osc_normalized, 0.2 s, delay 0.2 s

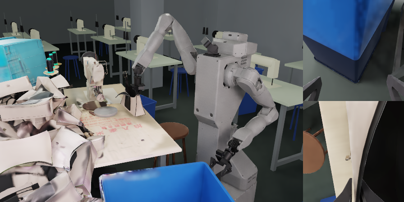R 269 -553 149, 0 -1 -100, 91 -41 0, 9. L 310 251 -133, 84 0 -54, 0 -100 0, 89. Base. Head -46 48. Camera 1607 1102 879, -63 -70 -34, -74 67 0

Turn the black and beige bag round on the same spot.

[0.004, 0.002, 0.002, 0.000, 0.000, 0.000, 1.00, 0.000, 0.000, 0.000, 0.000, 0.000, 0.000, -0.99, 0.000, 0.000, 0.000, 0.000, 0.000]
